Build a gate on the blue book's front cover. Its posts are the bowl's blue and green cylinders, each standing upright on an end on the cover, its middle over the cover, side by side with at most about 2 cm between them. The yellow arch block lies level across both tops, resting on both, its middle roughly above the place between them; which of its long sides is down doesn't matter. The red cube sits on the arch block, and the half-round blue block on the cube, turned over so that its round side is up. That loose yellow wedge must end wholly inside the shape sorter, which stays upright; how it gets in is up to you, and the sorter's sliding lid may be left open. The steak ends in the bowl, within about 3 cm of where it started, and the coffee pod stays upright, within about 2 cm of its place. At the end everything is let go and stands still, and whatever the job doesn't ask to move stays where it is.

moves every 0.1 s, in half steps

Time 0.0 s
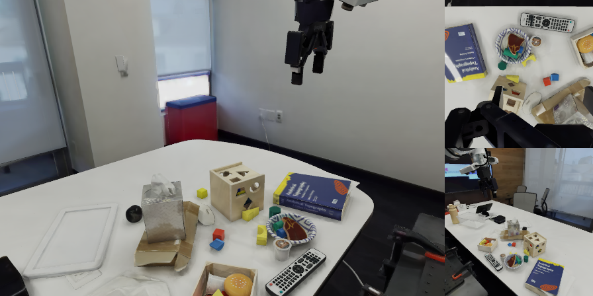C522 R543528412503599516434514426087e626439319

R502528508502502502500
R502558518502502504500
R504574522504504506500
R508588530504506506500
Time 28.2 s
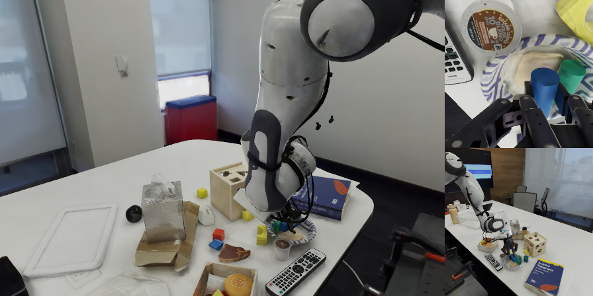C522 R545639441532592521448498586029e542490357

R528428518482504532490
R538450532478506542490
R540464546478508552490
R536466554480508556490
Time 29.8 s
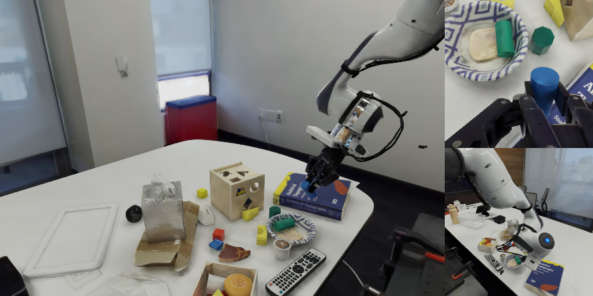C522 R566624470443581487472495596029e618482403

R518498576486512554490
R520498578486512556490
R520498580486512556490
R520498580486514556490
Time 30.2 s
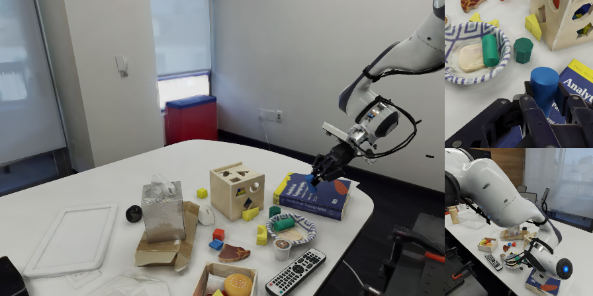C522 R570622479424562484478498597029e629494407

R522500582486514554490
R514504564490512540490
R510518556492510534490
R504526548490508528490
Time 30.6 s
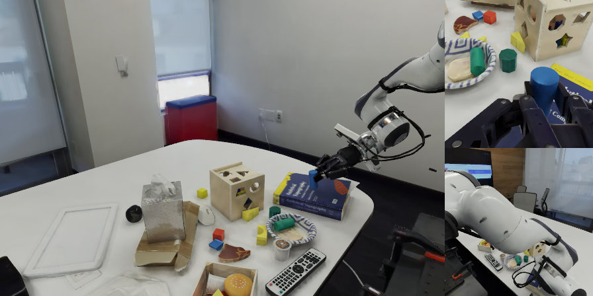C522 R574622486412545484482499598029e636509408

R500522540492508522490
R498528532494508514490
R498528524496506508490
R498526518496506506490
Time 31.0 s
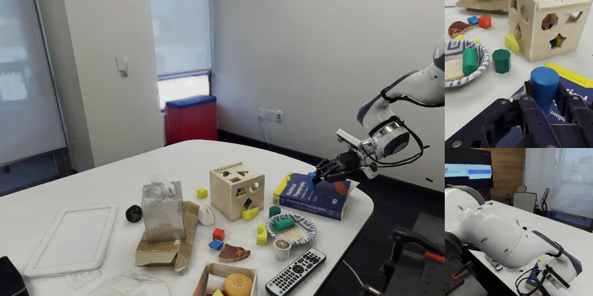C522 R574626489409539485483499599029e636519409

R500522516496504504490
R500522512496504502490
R500524510496504502490
R498526508494502502490
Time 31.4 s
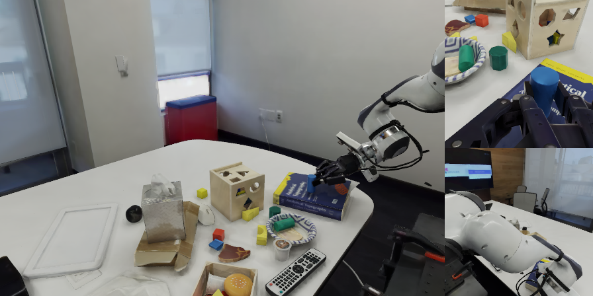C522 R574628489409538486484498599029e636523409

R498522506
R498516506
R498512506
R498508506
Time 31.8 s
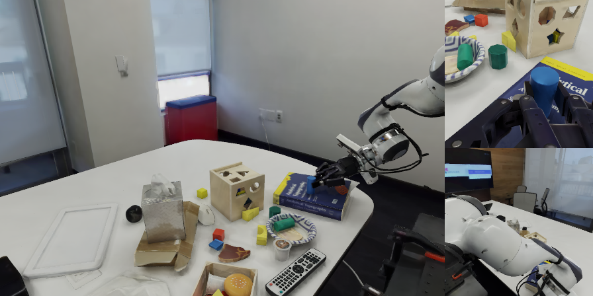C522 R574630490408537486484499599029e636525409

R498508506
R500508504
R500508502
R500508500
